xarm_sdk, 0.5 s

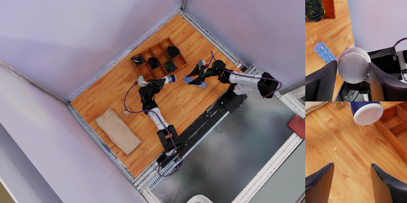R 264 -110 179, 54 84 -9, 81 -54 -21, 50. L 373 34 203, 39 -90 -22, -12 -28 95, 38. Camera 90 399 1467, 17 -17 -97, -68 -73 1
right.set_servo_cartesian([264.0, -110.5, 178.6, -112.3, -76.9, -10.8])
right.set_gripper_position(479)
left.set_servo_cartesian([373.3, 34.3, 203.4, 102.8, -12.2, 20.5])
left.set_gripper_position(362)

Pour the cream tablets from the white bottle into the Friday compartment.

right.set_servo_cartesian([240.4, -190.2, 124.7, -154.9, -65.5, 7.6])
right.set_gripper_position(234)
left.set_servo_cartesian([401.7, 12.0, 194.6, 127.5, -30.2, 6.3])
left.set_gripper_position(248)
